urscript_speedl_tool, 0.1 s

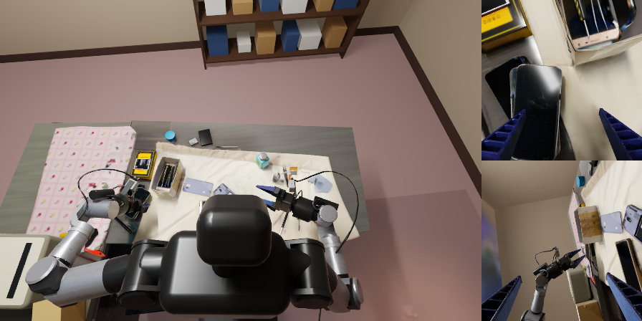R 72 1013 328, -88 12 46, 4 98 -17, 103. L -478 1154 331, 18 90 40, 92 0 -40, 90. Camera 1243, 0 90 43, 100 0 0

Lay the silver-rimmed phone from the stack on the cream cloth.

speedl(in_tool([0.000, 0.000, 0.000, 0.00, 0.00, 0.00]), a=5) # right
rq_move(0) # right
speedl(in_tool([-0.010, -0.055, -0.006, -0.06, -0.08, 0.18]), a=5) # left
rq_move(34) # left
